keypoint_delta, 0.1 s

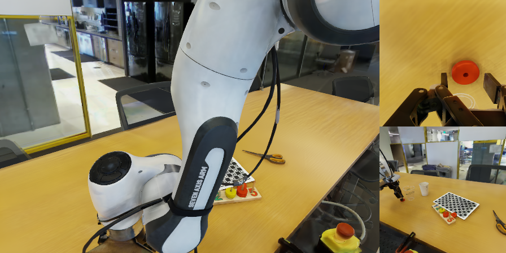R -121 569 429, 0 97 26, -100 0 1, 52. Camera 593, 2 42 91, 100 -4 0

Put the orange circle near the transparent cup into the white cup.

R501498500496500501505501501
